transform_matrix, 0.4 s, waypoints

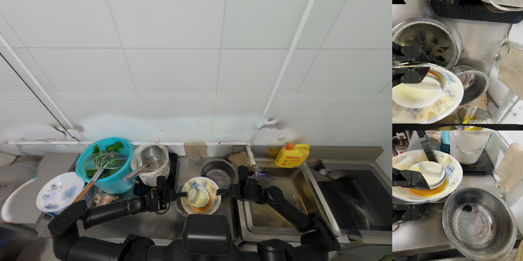R 344 -104 212, 23 52 -82, -1 -84 -54, 28. L 353 107 161, 38 -55 -74, -8 -82 57, 8. Camera -42 22 1163, 68 3 -73, 4 -100 0
right matrix: 0.974 -0.006 0.228 0.344 -0.128 -0.843 0.523 -0.104 0.189 -0.538 -0.822 0.212; gripper: 0.028
left matrix: 0.922 -0.076 0.380 0.353 0.159 -0.821 -0.549 0.107 0.354 0.566 -0.744 0.161; gripper: 0.008

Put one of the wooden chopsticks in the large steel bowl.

right matrix: 0.970 -0.010 0.244 0.369 -0.134 -0.856 0.500 -0.175 0.204 -0.518 -0.831 0.198; gripper: 0.029
left matrix: 0.913 -0.058 0.404 0.348 0.188 -0.818 -0.544 0.124 0.362 0.573 -0.735 0.160; gripper: 0.000
